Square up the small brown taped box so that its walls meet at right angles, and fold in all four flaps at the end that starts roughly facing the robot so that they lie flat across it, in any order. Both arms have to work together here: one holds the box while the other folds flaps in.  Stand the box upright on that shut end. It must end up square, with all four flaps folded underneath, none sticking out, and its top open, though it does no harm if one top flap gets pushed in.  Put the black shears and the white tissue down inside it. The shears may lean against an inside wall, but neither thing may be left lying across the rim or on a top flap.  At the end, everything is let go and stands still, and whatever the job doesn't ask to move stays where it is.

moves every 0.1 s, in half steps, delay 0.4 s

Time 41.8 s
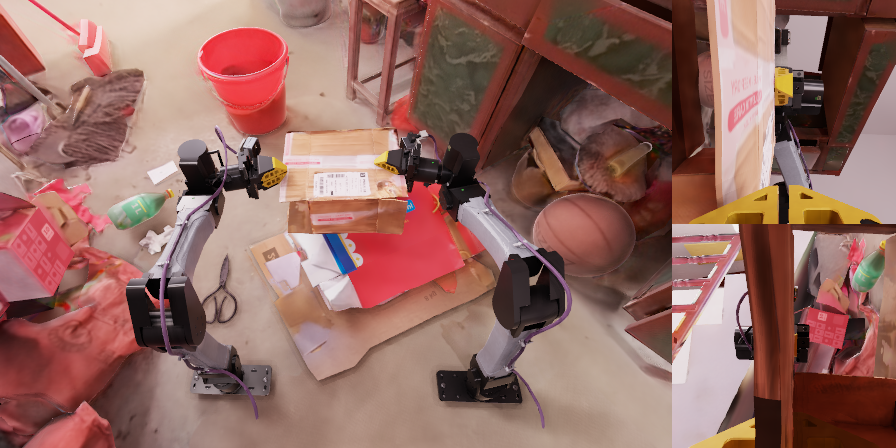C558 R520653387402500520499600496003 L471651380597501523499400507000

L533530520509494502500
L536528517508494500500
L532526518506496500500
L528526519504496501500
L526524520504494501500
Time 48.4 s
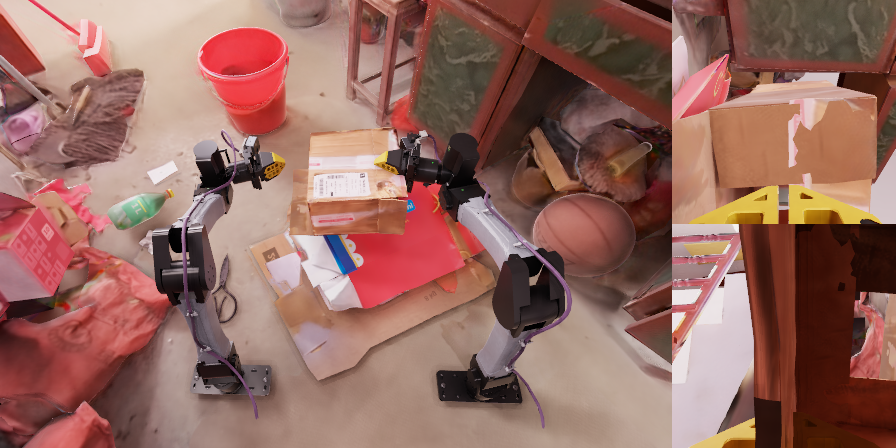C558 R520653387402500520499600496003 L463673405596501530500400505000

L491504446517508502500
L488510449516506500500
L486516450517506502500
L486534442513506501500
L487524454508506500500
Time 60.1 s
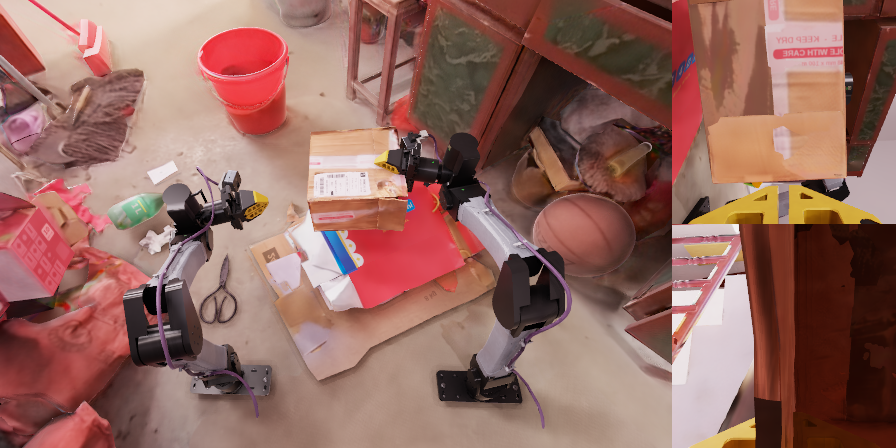C558 R520653388402500520499600496003 L457666372596500529500400499000

L503512482492512500500
L502512485492510500500
L501510489494506500500
L502506493
L501502498
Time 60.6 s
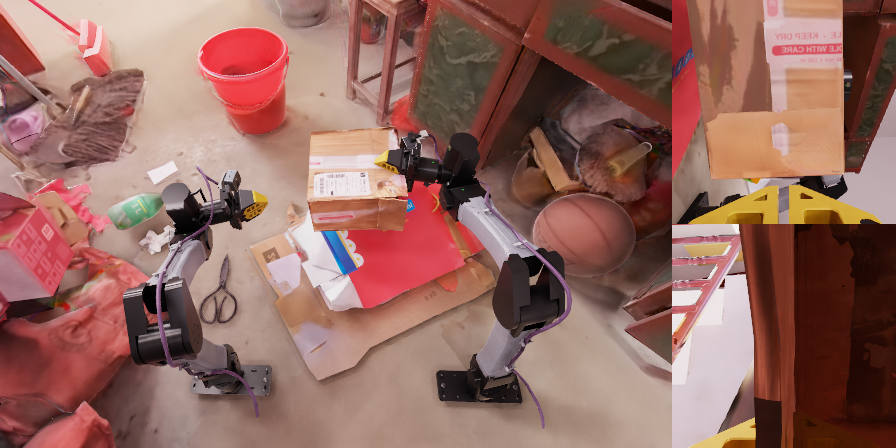C558 R520653388402500520499600496003 L457666371596500527500400499000

hold
L501496498
L501496498
L501496498
L501496498
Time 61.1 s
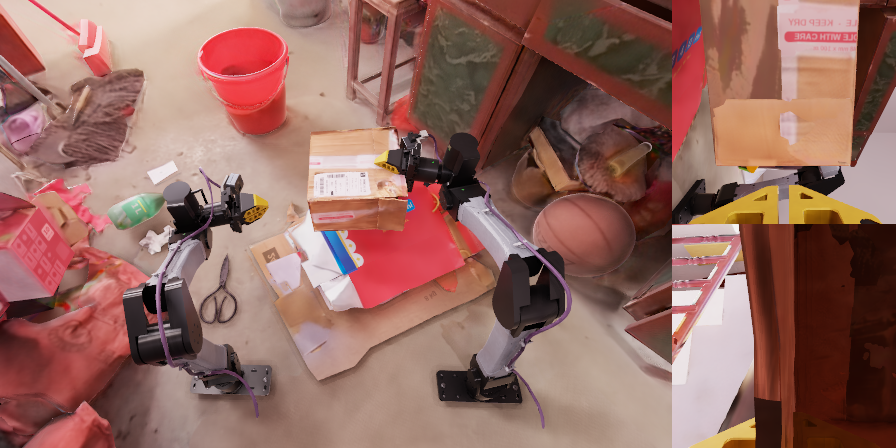C558 R520653388402500520499600496003 L457668370597500523499400503000

L501494498
L501494498
L501494498
L501494498
L496500507503492503540
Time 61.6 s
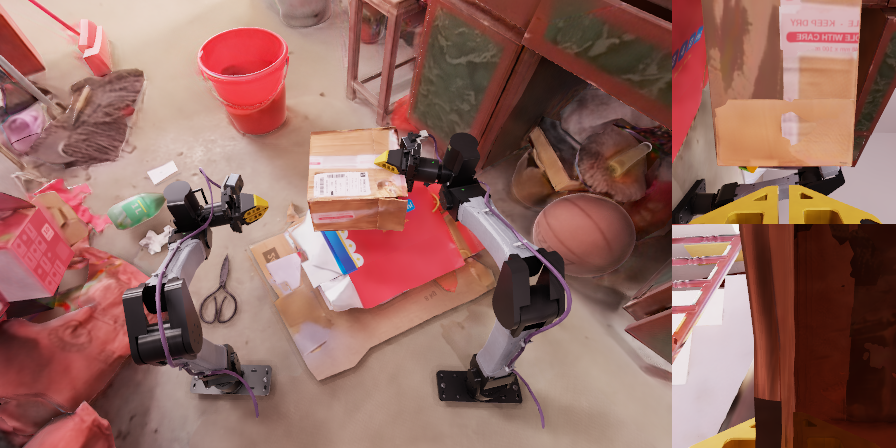C558 R520653388402500520499600496003 L457668370597500523499400503000

L490506517506486507540
L483512530505478509528
L479520537505472511505
R502504468499494498498 L474530542504466513500
R504506439501490496498 L473534545504464513500
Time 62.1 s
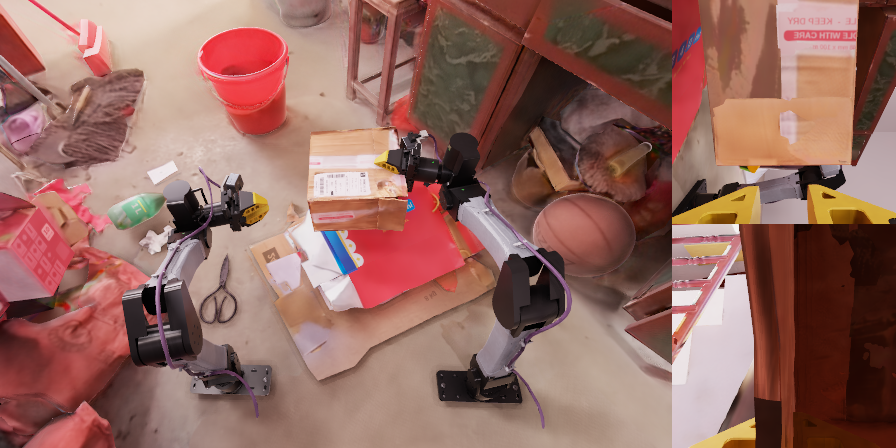C558 R520653388402500520499600496003 L457668369597500523500400502028

R507510411500486494498 L470532550504462515500
R506500415502488493498 L476526540504468513500
R506486407508484492498 L474530534502470516500
R504490401509482489498 L469534531501470518500
R505504389505478486498 L465538532502468522500
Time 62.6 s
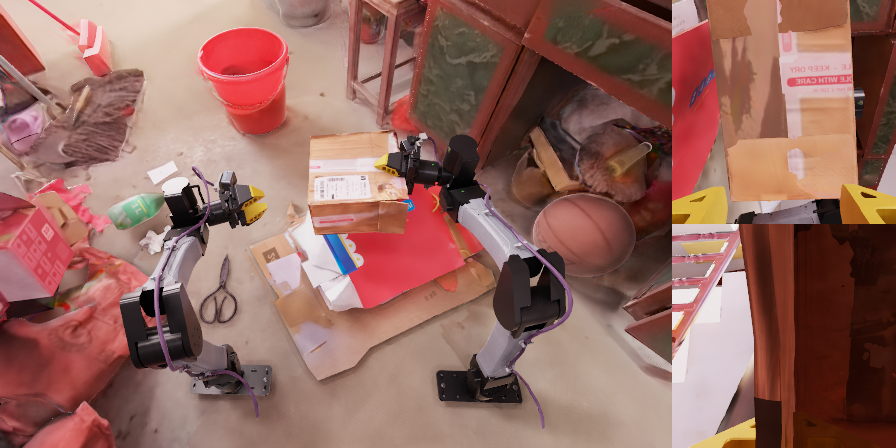C558 R520655385402502518500600494003 L454670375593505536506400498044

R504510408501482489498 L470532527501474518500
R503516414501482489498 L464538527501472527500
R504520416501482487498 L456546529501468535500
R504520408500480485498 L446554529502464543500
R503514398502476485498 L441560527499462548500
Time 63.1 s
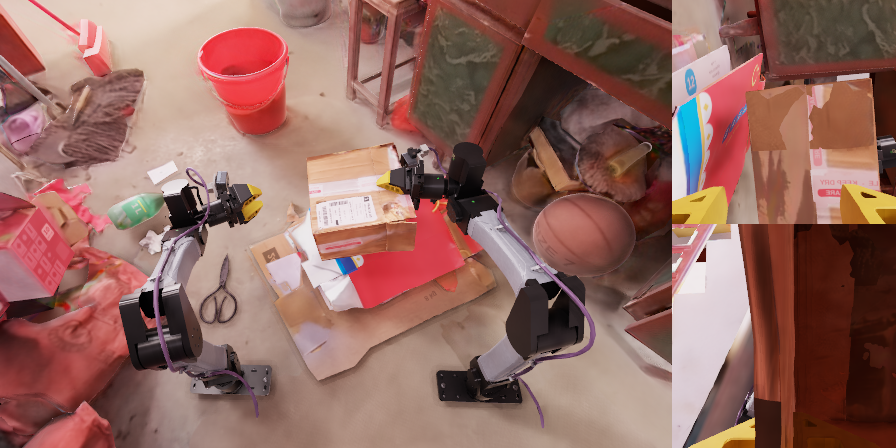C558 R521653370401506509506600497003 L451674379586512550516401497044

R504504395506474484498 L440566515496468553500
R505492397508474485498 L437566505493474556500
R506488395511474487498 L436566495489480559500
R508494392509474487498 L435568489487482559500
R508496394508474485498 L438570480485486560500
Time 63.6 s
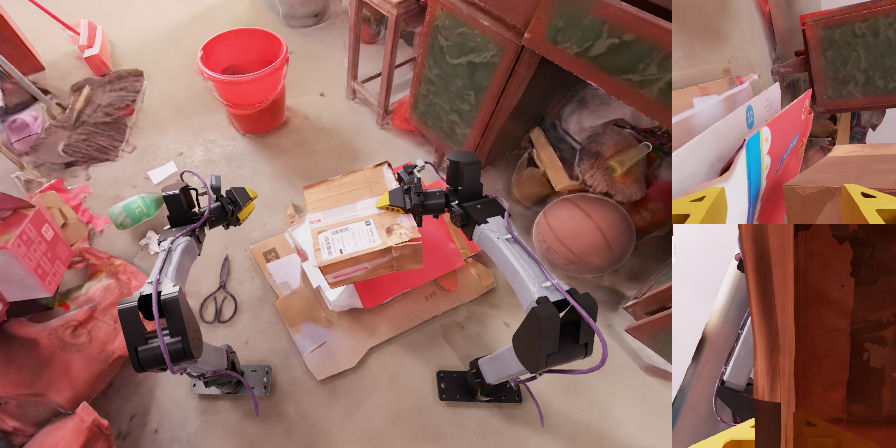C558 R520657357401517498517599497003 L444683383571531564538408503044

R508496400508476485498 L438568471483490559500
R509496404510476485498 L438562463481496559500
R509502406508478483498 L438556457479500558500
R509504398509474479498 L444550453478504554500
R509504390512472476498 L447548452477504552500
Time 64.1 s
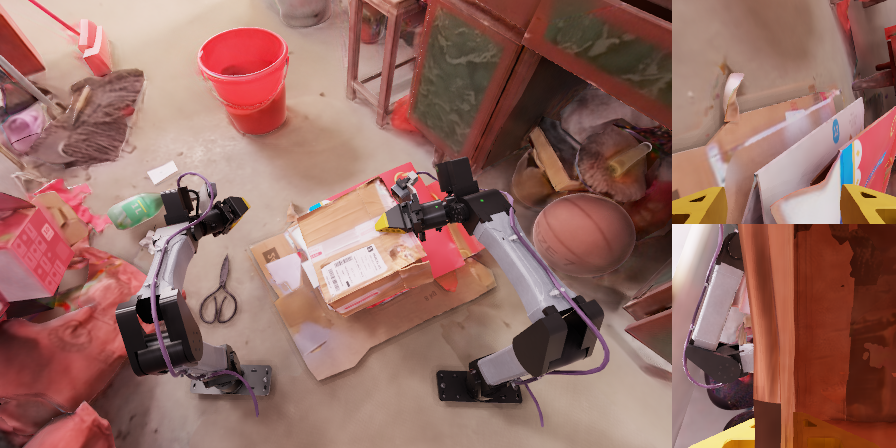C558 R519657344404525486525597504003 L435693381553553566563423511044

R511500395513474478498 L455540458481504543500
R512502393513474478498 L455538456478506541500
R513504391515472477498 L454534455478506541500
R515502405513476480498 L460528459481506536500
R515504405517474479498 L460526451477510535500
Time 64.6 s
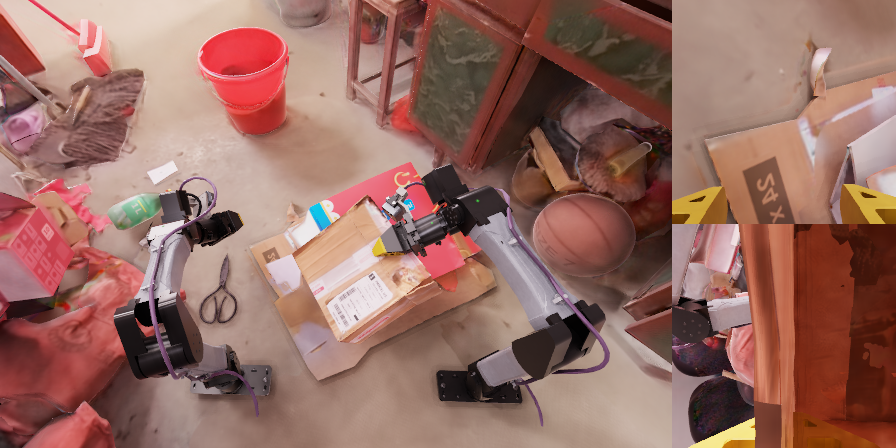C558 R517658329411537473534593516003 L427702374535574558583447516044

R515506405520474476498 L457522443475512536500
R514506415517478481498 L461518450477510531500
R515506413519478480498 L462520444474512532500
R518512414521478478498 L462522438470516533500
R519512426517482479498 L465518447475512530500
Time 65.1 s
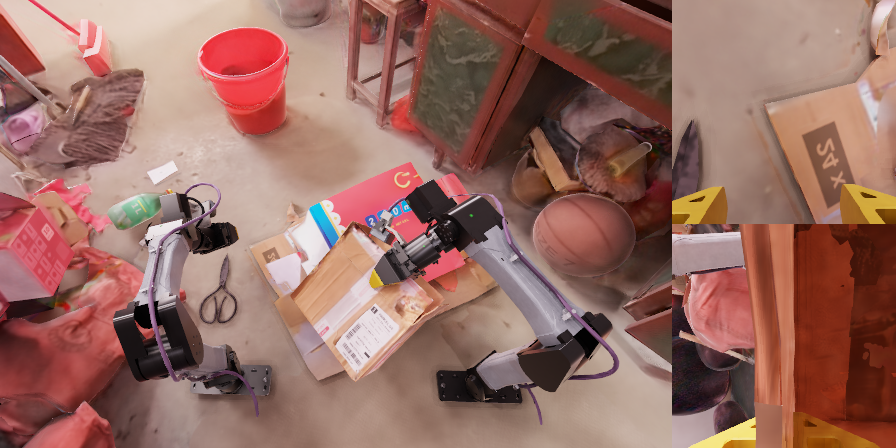C558 R515661311424553461542585533003 L421706366522586546594469514044

R518516422518482476498 L463520442473514530500
R519520424522484475498 L462520436470516533500
R517516435519486480498 L466518443473512530500
R517516435524486481498 L472514458479506522500
R514522438528488482498 L480510472487502514500
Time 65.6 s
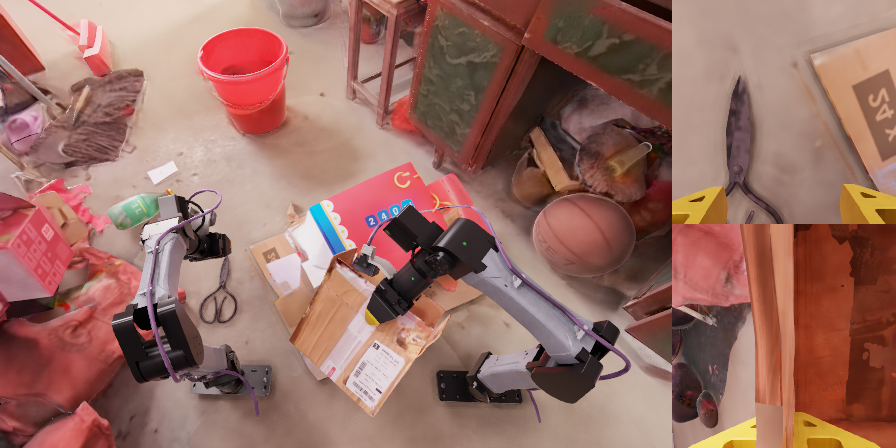C558 R513663296437564456542576550003 L417709358512593534598484508044

R513520449525490485498 L486510481490500509500
R508522446527488486498 L489508484491498507500
R505528451531490485498 L489508484493496506500
R505526457530492488498 L490508486493496506500
R502532454530490488498 L490508488495496505500
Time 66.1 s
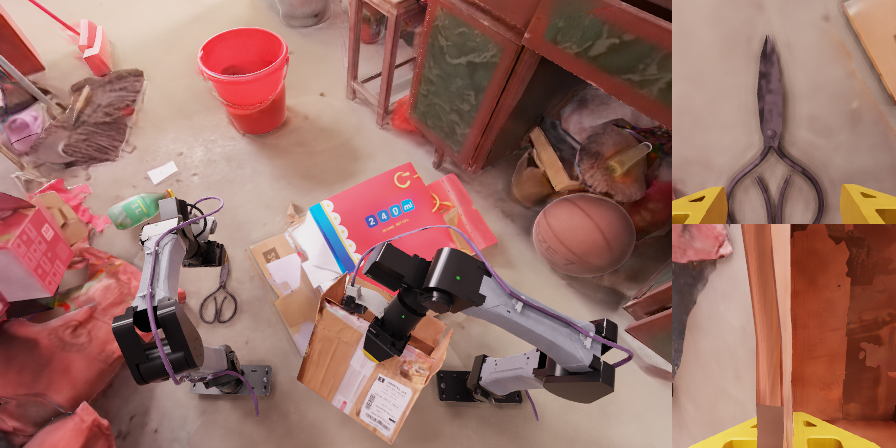C558 R513667280454577456541563566003 L414710352503597525600496501044

R495538460534492489498 L493508489495498504500
R493538467532494489498 L498508492
R489548461534494489498 L500508492
R486552464536496488498 L503508495
R487550468537496490498 L503506495
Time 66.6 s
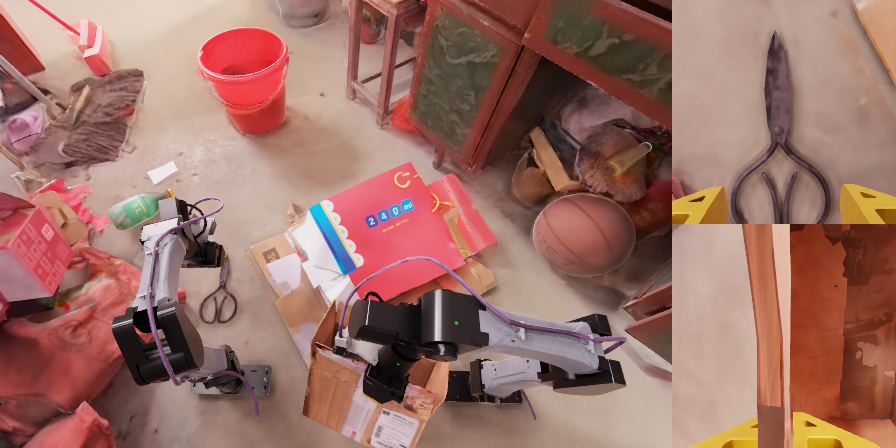C558 R513671266465586463535549580003 L412710352501597524600499501044

R486554464537494490498 L503506497
R485552467538496494498 L501504498
R485548467538496496498
R488532487529500498498
R487524497527504501498
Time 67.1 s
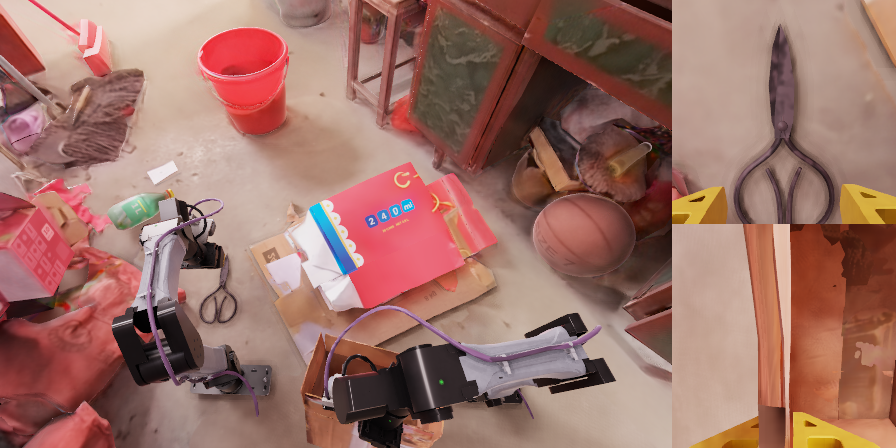C558 R512679253476594474526532591003 L412710351500597523600500502044

R487520499526504503498
R487522497525502501498
R490524494523500500498
R490518503521502500498
R491514507519504503498
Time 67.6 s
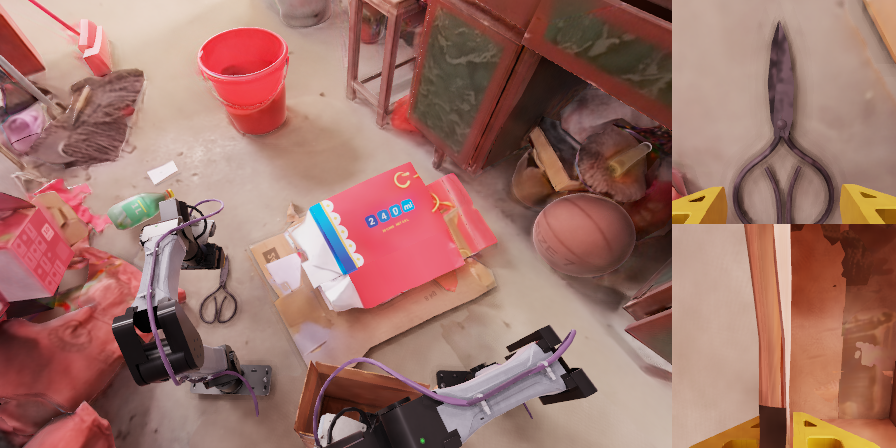C558 R511687244481597487520517596003 L412711351500598522600500502044

R493510506518502503498
R493512506517502502498
R493512506519502501498
R494512508519502501498
R495508514515504500498
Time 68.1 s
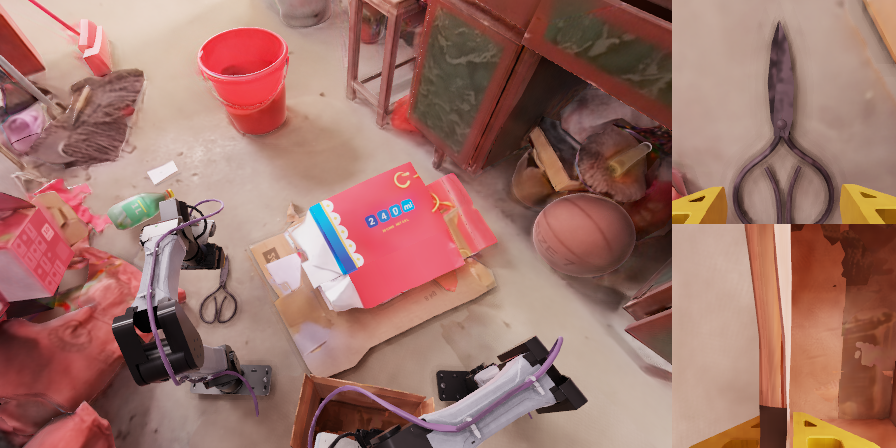C558 R510691239482598494517509598003 L412711351500598522600500502044

R497504519513504501498
R498502521513506501498
R498502521513506501498
R498502521513504501498
R501502518510504499498
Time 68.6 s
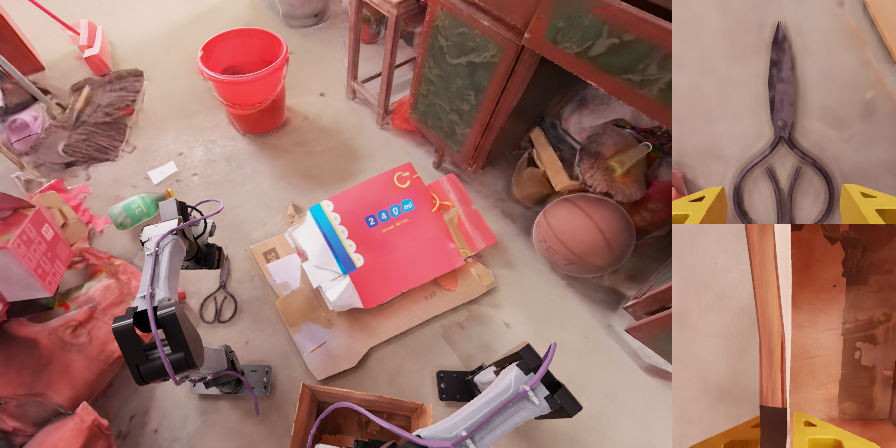C558 R509693237482598497516506599003 L412711351500598522600500502044

R502502516508502500498
R503502510
R504502507
R505502505
R507502504
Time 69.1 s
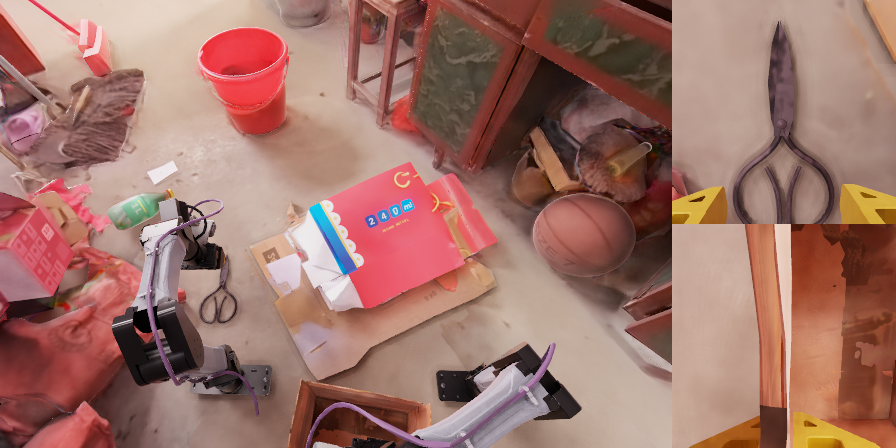C558 R508693238480598500517503598003 L412711351500598522600500502044

R507502502
R504502501
R504502501
hold
hold
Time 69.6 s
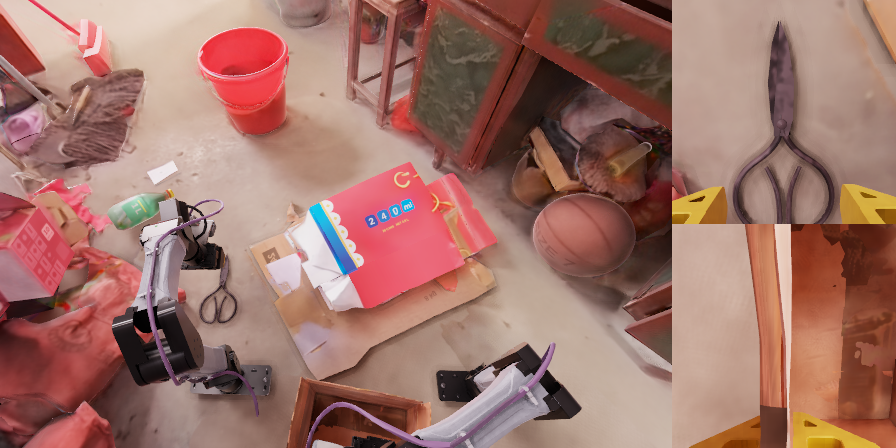C558 R508693239480598502518501598003 L412711351500598522600500502044

hold
R502510499 L501528498494500500500
R502518499 L501556496487500499500
R502526499 L501582496481500499500
R502530499 L499592504479500500500
R497528497 L497590511482500501500
R492522494495500505498 L495580514487500504500
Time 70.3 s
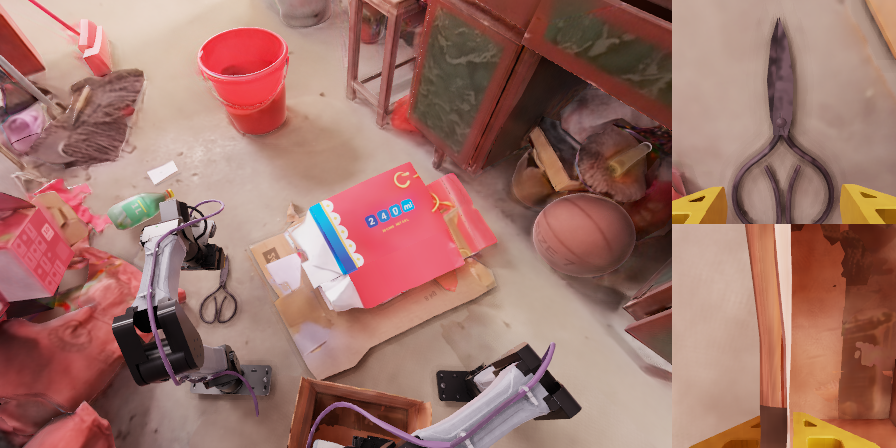C558 R508693239481598503518501598003 L412712349501598520600499502044

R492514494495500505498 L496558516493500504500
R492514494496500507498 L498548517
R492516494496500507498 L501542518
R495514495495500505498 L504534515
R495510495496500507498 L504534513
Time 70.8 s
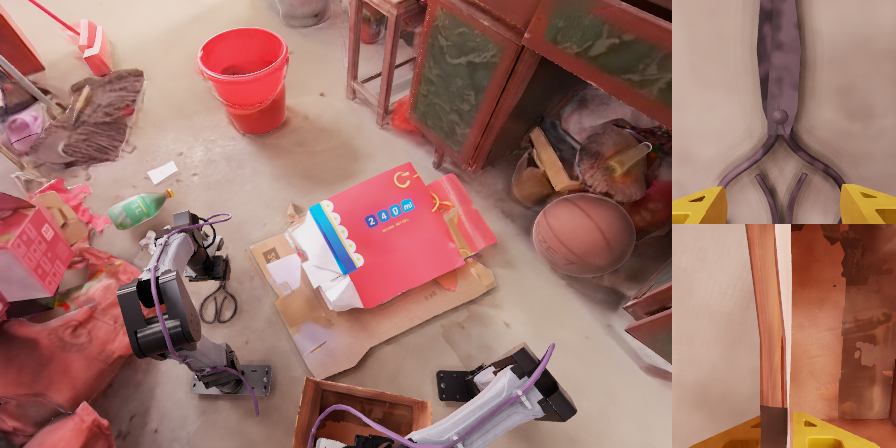C558 R510698240485599505518498598003 L412729346502600504600497503044

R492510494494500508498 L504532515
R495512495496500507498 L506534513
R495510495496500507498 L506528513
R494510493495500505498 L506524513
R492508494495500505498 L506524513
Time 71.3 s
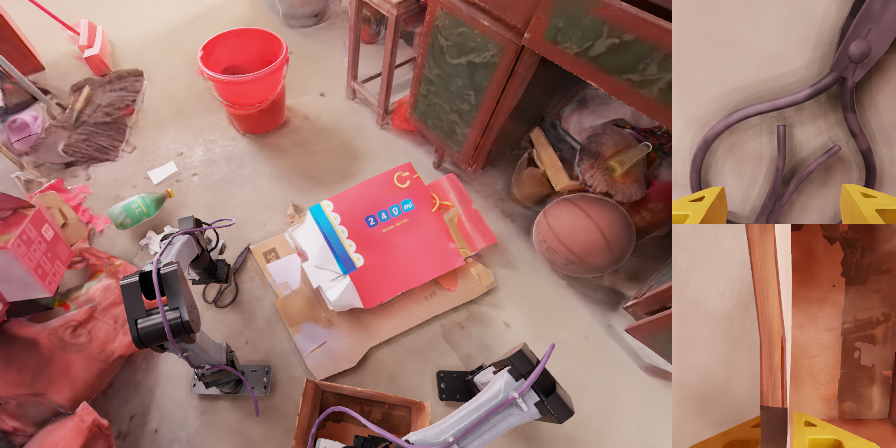C558 R510702240485599505518498598003 L411735347501600504600498503044

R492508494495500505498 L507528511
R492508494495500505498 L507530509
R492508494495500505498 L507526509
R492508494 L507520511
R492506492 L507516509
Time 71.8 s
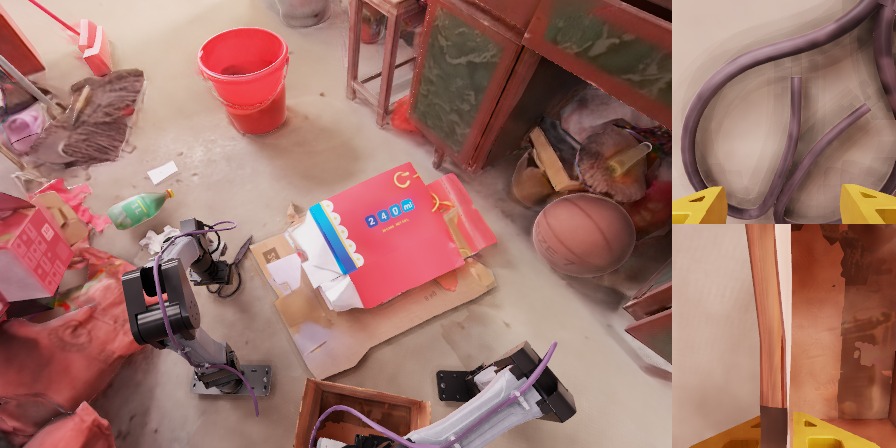C558 R510702240484599504518498598003 L411738348501600504600499503044

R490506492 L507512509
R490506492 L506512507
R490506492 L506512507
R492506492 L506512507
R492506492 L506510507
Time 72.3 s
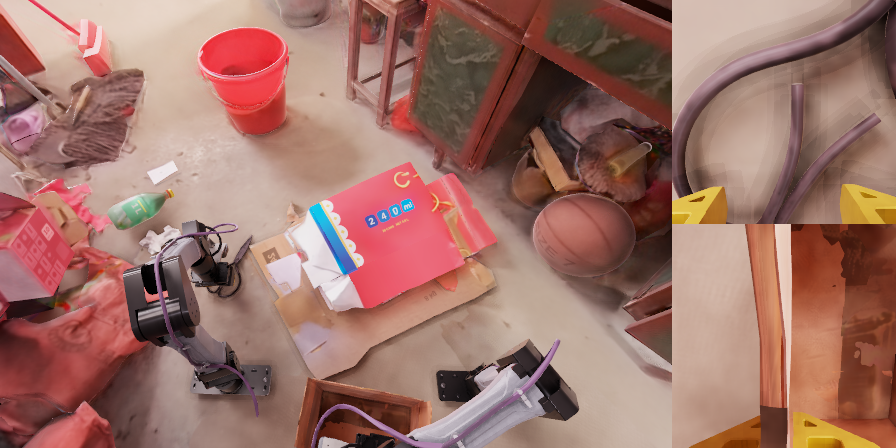C558 R510702240483598504518499598003 L411740348501600505600499503044

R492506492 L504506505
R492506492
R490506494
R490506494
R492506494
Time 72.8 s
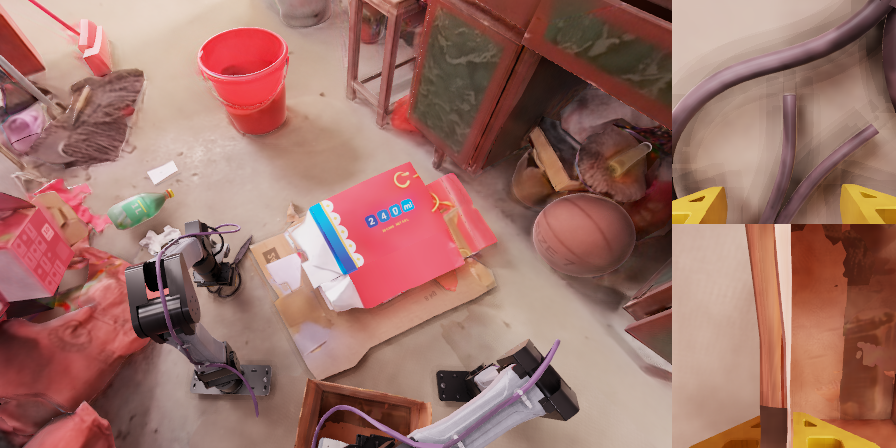C558 R510702240483598504518500598003 L412742348501600504600499502044

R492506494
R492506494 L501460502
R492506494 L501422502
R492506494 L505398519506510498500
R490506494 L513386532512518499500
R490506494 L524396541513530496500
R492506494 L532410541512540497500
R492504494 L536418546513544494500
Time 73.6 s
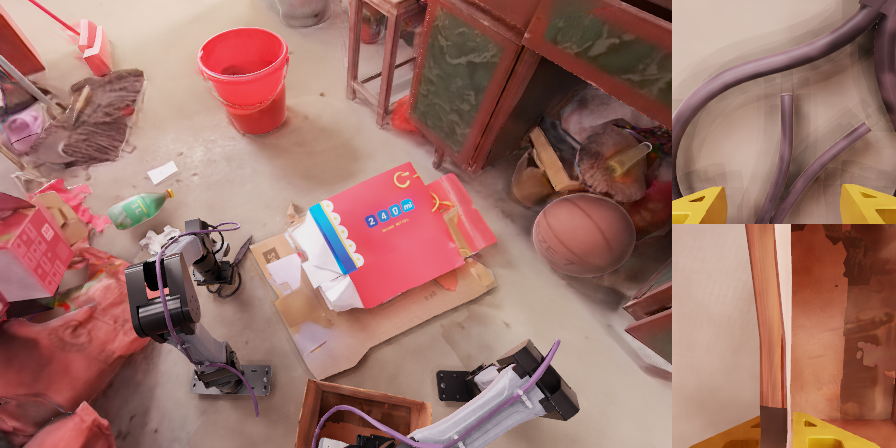C558 R511702240482598504518500598003 L412737350501600504600499503044

R492506494 L539422550514546492500
R492506494 L542424553516548489500
R492504494 L544428554513550488500
R490506494 L536452534508538490500
R490506494 L528472513501526489500
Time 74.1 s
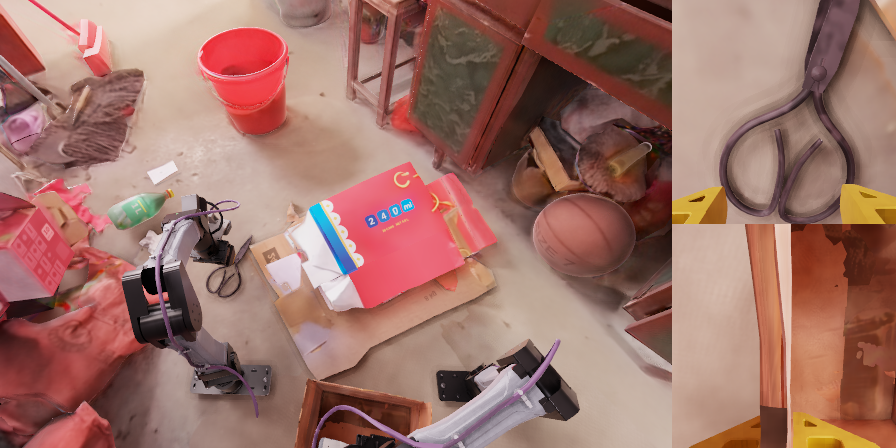C558 R511702240482598504518500598003 L414721361500599515599503484044

R492504494 L521486494497516490500
R492506494 L517488493497512490500
R492506494 L514484498502510491500
R490506494 L515484500502508491500
R490504494 L511486501502506493500
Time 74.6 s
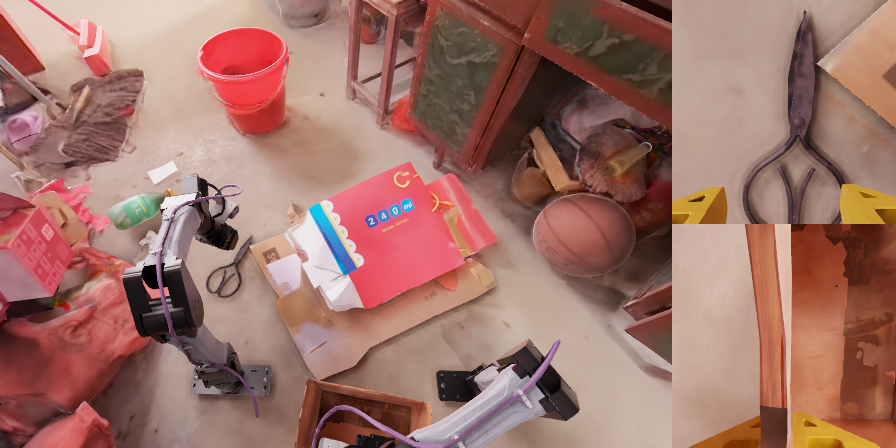C558 R511702240482598504518500598003 L418714369504598520594503467044

R492506494 L506488500503504495500
R492504494 L504494499
R490506494 L499496498
R490504494 L498496501
R490504494 L498496501
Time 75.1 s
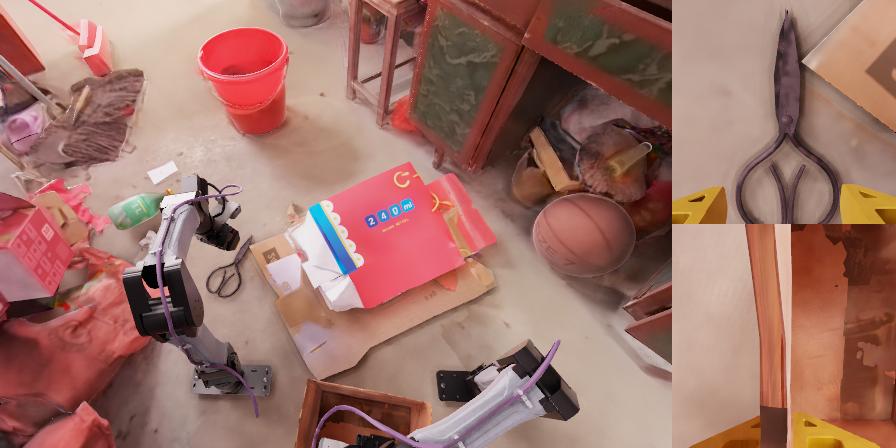C558 R511702240482598504518500598003 L420713368508598520593500463044

R490504494 L498496501
R490506494 L498496501
R490506494 L498496501
R492506494 L498496501
R492504494 L498496501
R492504494 L498496501
R492504494 L498496501
R495504495 L498496501
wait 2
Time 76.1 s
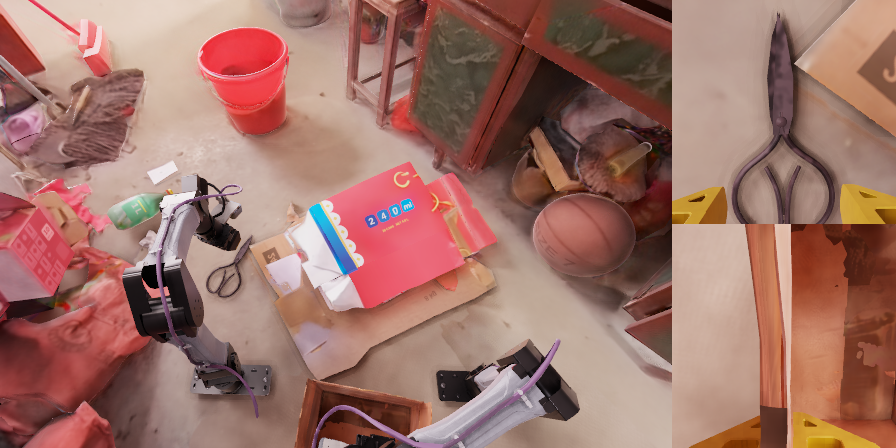C558 R510702239482598503518500598003 L420713368509598519593498462044

R505502503
R505502503
R505502503
R505500503
R504500501
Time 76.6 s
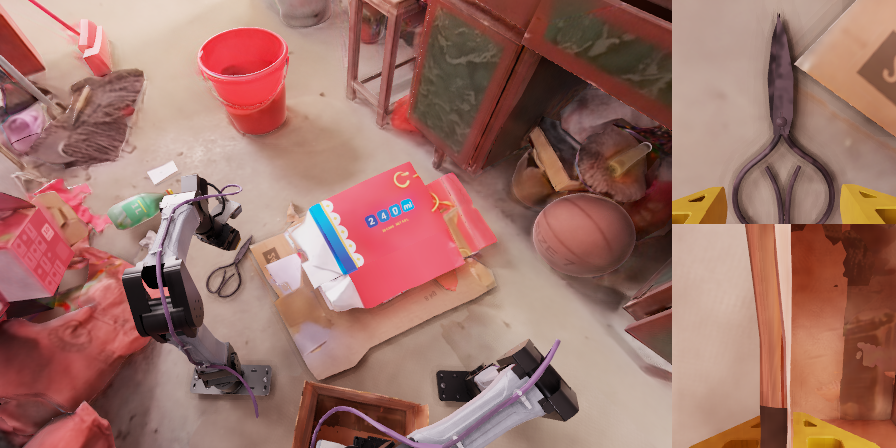C558 R509703239480598502518502598003 L420712368509598520593499462044

R505500503
R505500503
R504500501
R504500501 L498532501493498504500
R504500501 L498562499485498506500
R505500503 L497580497479496508500
R505500503 L496608495474496509500
R505500503 L498620492470496510500
R505500503 L496614493472494512500
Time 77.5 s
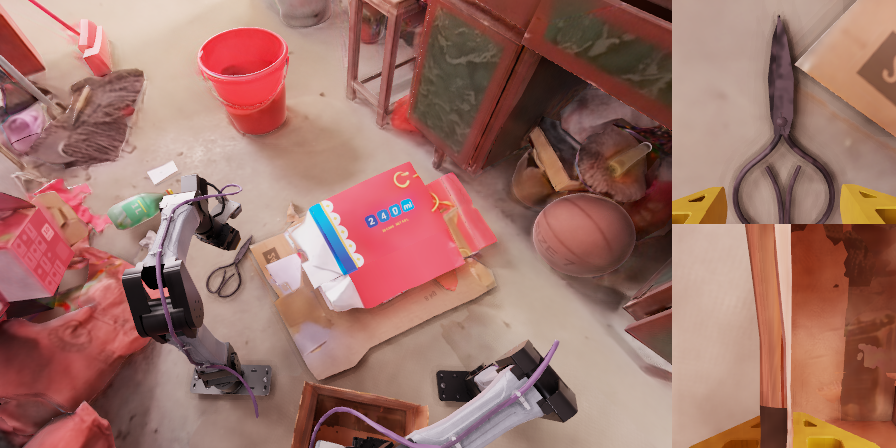C558 R508703238480598502518502598003 L420712368509598520593499462044

R505500503 L494586493480494510500
R504500501 L494572493488496508500
R505500503 L495566491491498507500
R505500503 L497572490491498505500
R505500503 L499572490490498503500
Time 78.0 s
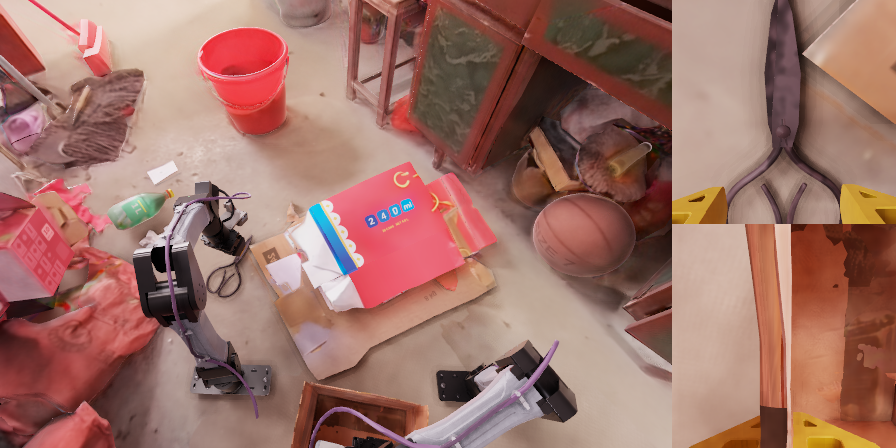C558 R508703238480598502517502598003 L420726368505600508593498464044

R504500501 L499568490490498503500
R505500503 L499556490490498503500
R505500503 L499552488490498503500
R504500501 L500554485490498503500
R504500501 L500558484488498503500
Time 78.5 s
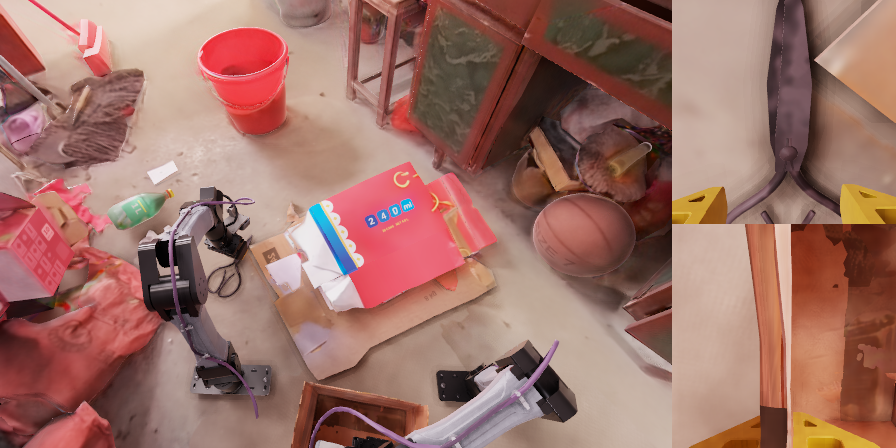C558 R508703238480598502517502598003 L420732369504600508593499464044

R504500501 L499560482488498503500
R502500501 L500556484488498503500
R504500501 L502550483488498503500
L502544483488498503500
L501542481488498503500
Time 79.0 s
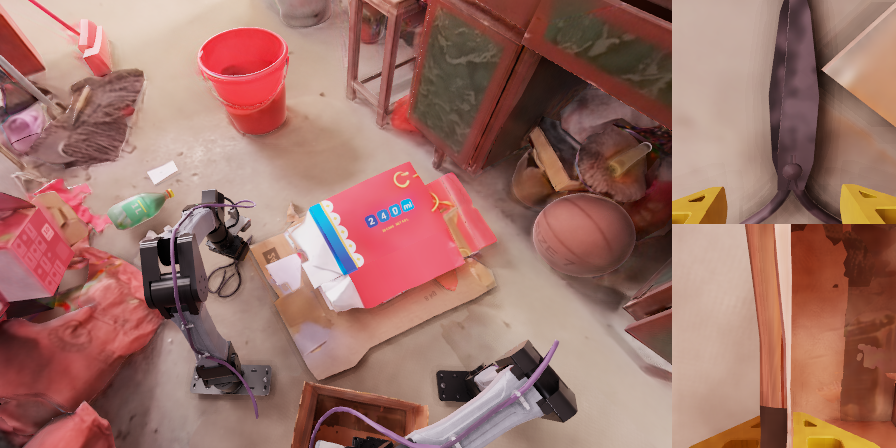C558 R508703238480598502517502598003 L419735370504600508593499464044

L501540481488498503500
L501540481488500503500
L502534483490500503500
L501520489494500502500
L499506496
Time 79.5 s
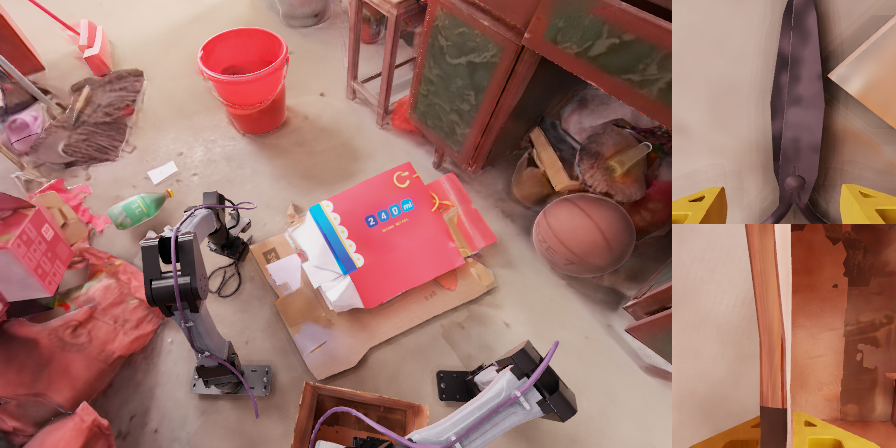C558 R508703239480598502517501599003 L419737370504600508594499465044

hold
hold
R502500501502500499528 L499502498500500500460
R502500501502500499528 L499502498500500500460
R493498496499500502519 L501500498499500498478
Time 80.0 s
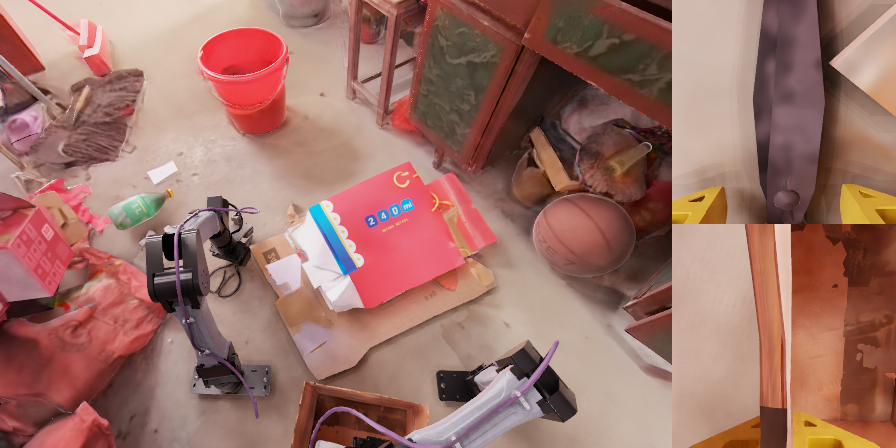C558 R508703239480598502517501599003 L420742368503600504594499465044

R476496488494500510500 L501502498498500499481
R478468479495500518500 L501502498498500499481
R482438472495500526500 L501500498499500498481
R482430472495500528500
R489412476498500532500
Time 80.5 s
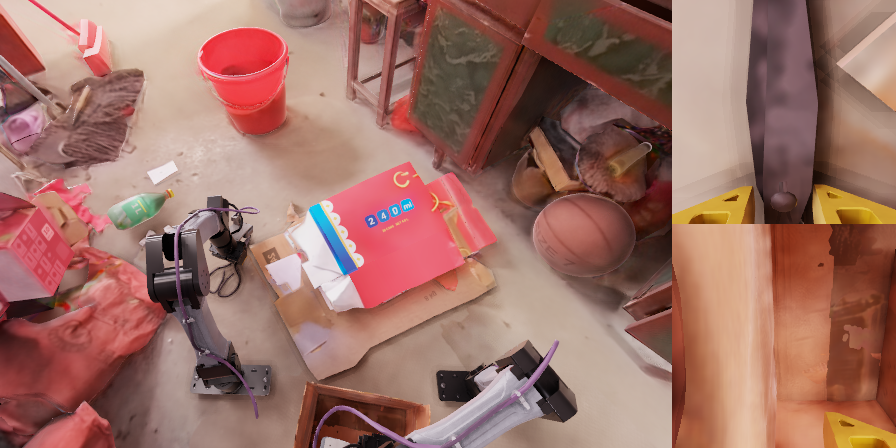C558 R512703241486599505517497598029 L419742368501600504594500465020

R494400485503502532500
R495402491502504531500
R498394492501504535500 L500486500
R500392494503504534500 L498472501
R499400496503504532500 L498468501
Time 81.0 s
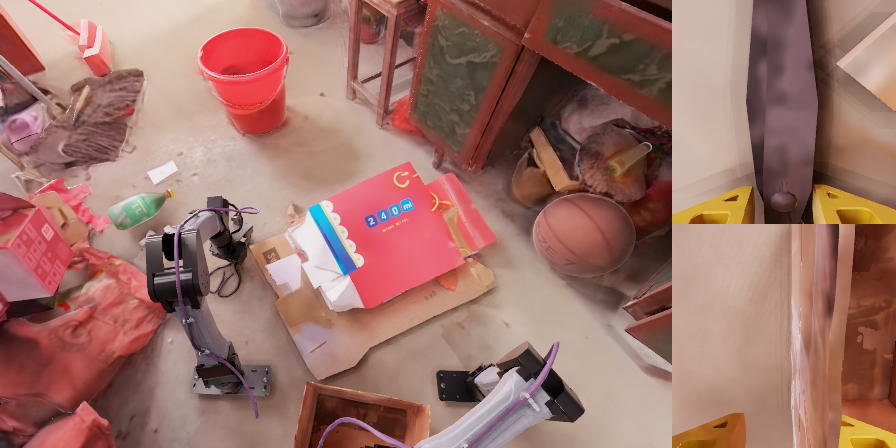C558 R512696235479598504516499599029 L419742368501600504594500465020

R502410529500498529500 L498452501
R505430565498494523500 L501436502
R512434588497488519500 L502422506
R520438594497484519500 L505402509510502497490
R527446584497476519500 L506384507513502496490
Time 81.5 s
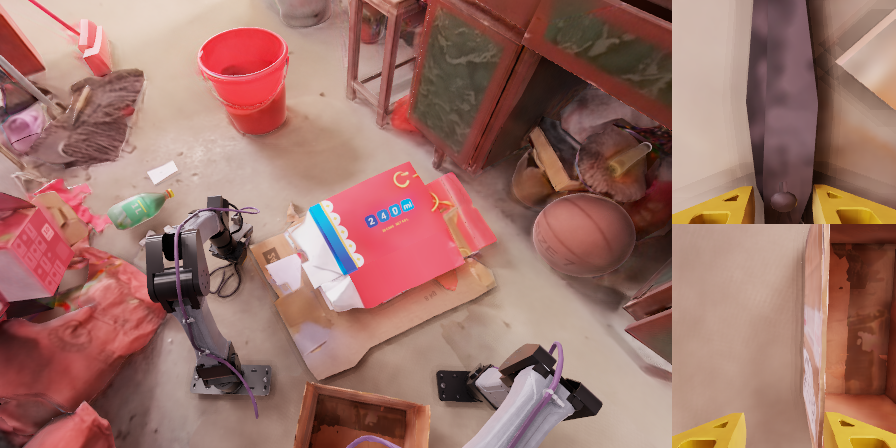C558 R513682231468595504515501599029 L419742367502600503594499465020

R533456574498472517500 L510370506517500495490
R538460568499468519500 L514364505519500495490
R538460564500468521500 L515366502519500495490
R544462561500466523500 L517370495517500493490
R547464558503464526500 L517370493515500494490
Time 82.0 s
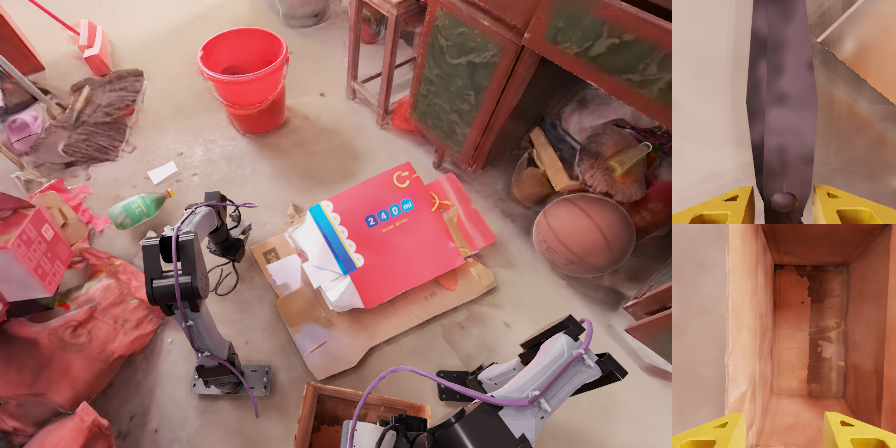C558 R518672250461592501511503599029 L420732367502600503594499465020

R551468557506464529500 L519366493516500491490
R548472547506464529500 L520370490517500493490
R527476546506480523500 L522368488517500493490
R508482545505498517500 L523366485517500493490
R493490541504508513500 L525372485516500491490
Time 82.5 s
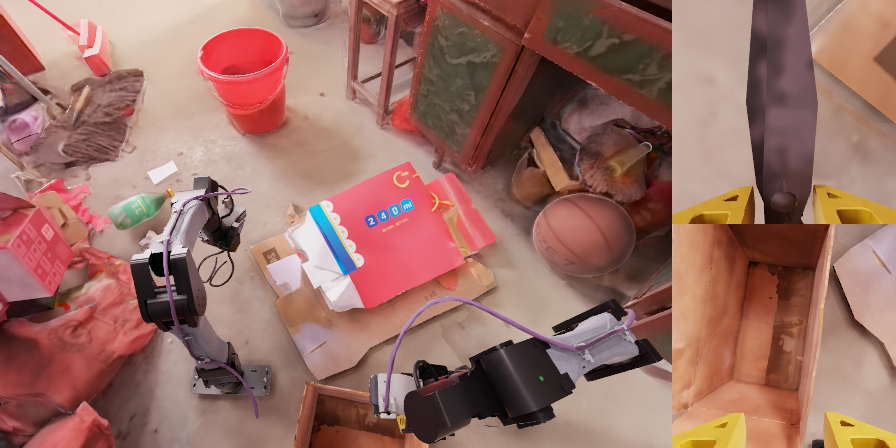C558 R528666265453588497499503600029 L421715368504599510594500465020

R488492553503520512500 L523400485514500492490
R487490566501528512500 L518428483511500493490
R492488577502536514500 L516448483509500495490
R497488578504538513500 L514452490510502497490
R502488576504538513500 L513450494512502497490
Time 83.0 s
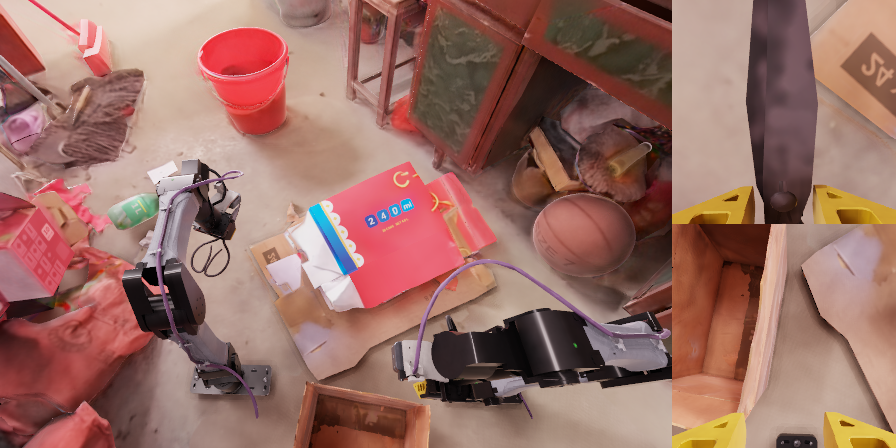C558 R533665276449586500502501600029 L422700368506599516594500465020

R505488579506538513500 L511450495512502497490
R512488582506540513500 L510454497512500497490
R516488581508540512500 L508466498510500499490
R519488578507540511500 L504486499
R523488577509540510500
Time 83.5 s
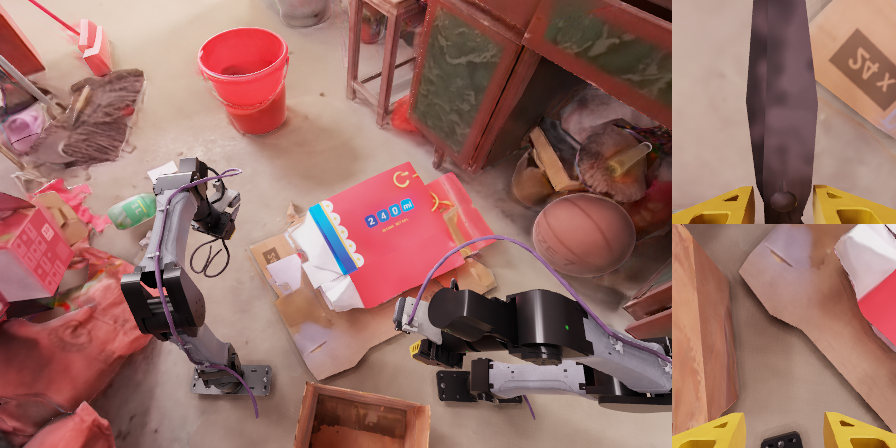C558 R535665292451586515531501595029 L423697366507599515594498465020

R529488577509542510500 L499506504
R534488578509544510500 L497506505
R540488576511544509500 L499506504
R545488575511544509500 L499506504
R549488572510544508500 L499506504
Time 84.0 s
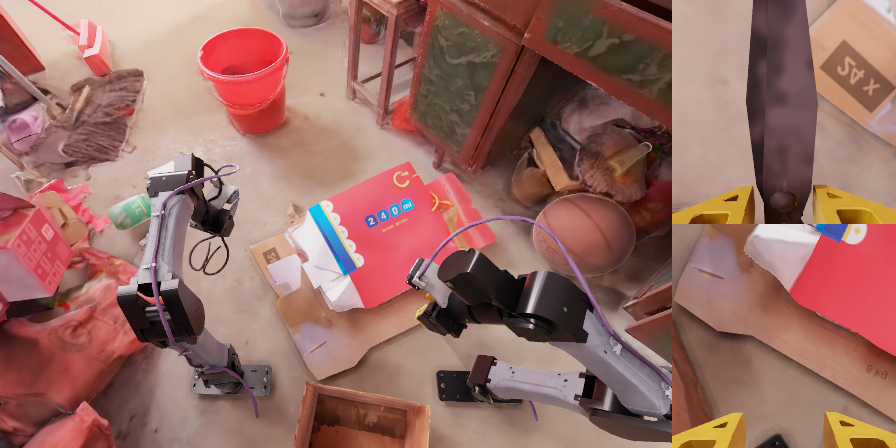C558 R542665307459586530559501580029 L425691365508598521594500465020

R553488571512546507500 L499506504
R550488561512542507500 L499506502
R546486554514536506500 L499506502
R542486547514530505500 L499506502
R525486537514520505500 L499506502
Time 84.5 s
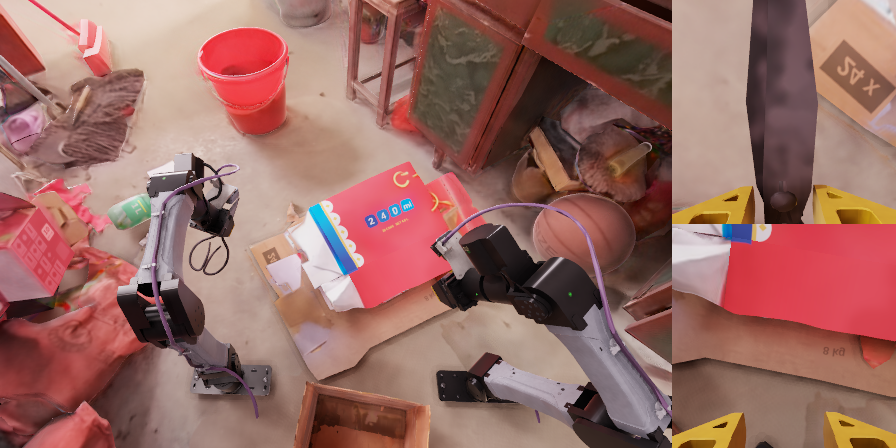C558 R554665320471586541582501557029 L425691365508598521594500465020

R520486534514516505500 L499504502
R517486533515514502500
R520486534515516502500
R517486533515514502500
R517486533515514502500
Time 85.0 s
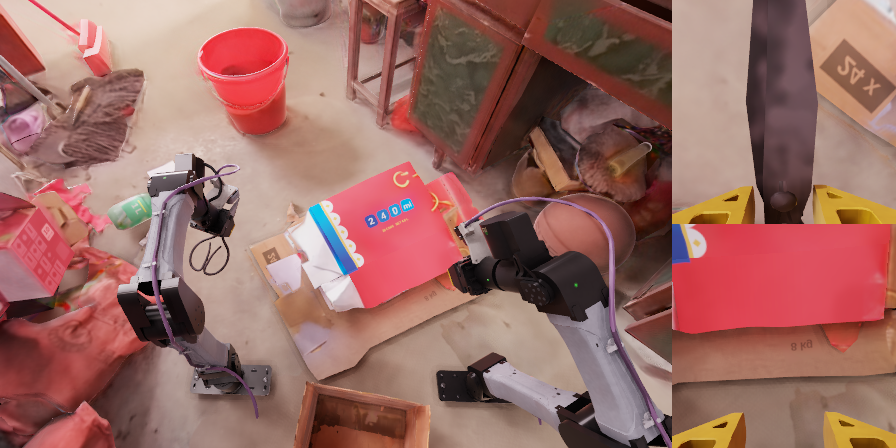C558 R563665326480586547593501537029 L424692366508598520594499465020

R518484535515514502500
R515484533515514502500
R515484533515512502500
R510482530517508502500
R506482528517506502500
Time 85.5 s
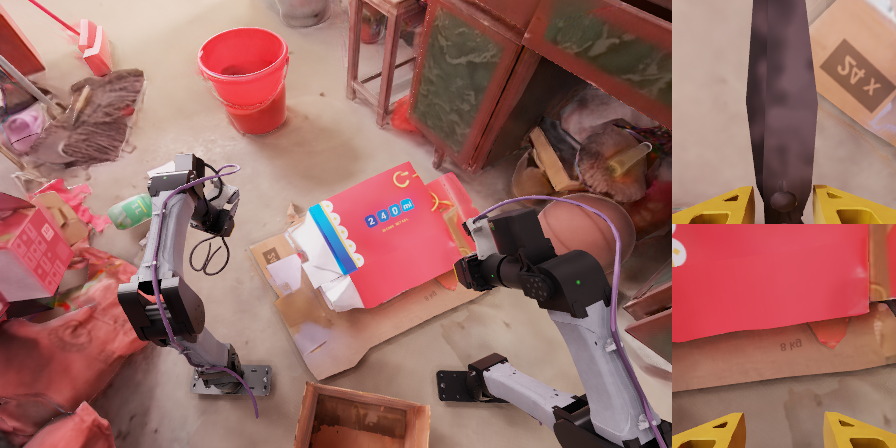C558 R567665327484586548595501530029 L424692366508598520594499465020

R501482527517504502500
R499482525517502502500
R501482525517502502500
R501482525517502502500
R499482525517502502500
